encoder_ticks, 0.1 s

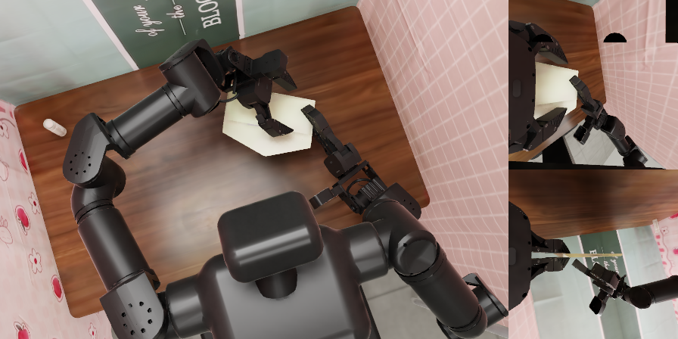R joints 55 -21 -6 -131 63 -10 -14, 335 -207 139, 96 28 0, 6 -21 98, 8. L joints -81 15 -84 -89 47 42 -58, 338 -174 162, -40 -57 -72, -90 40 18, 107. Camera 71 20 1353, 14 -5 -99, -31 -95 0
2674,1807,1975,558,2761,1929,1883,8,1123,2221,1094,1040,2588,2529,1386,107

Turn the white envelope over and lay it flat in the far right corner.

2658,1799,1969,568,2748,1928,1892,0,1169,2317,1166,907,2686,2602,1531,84
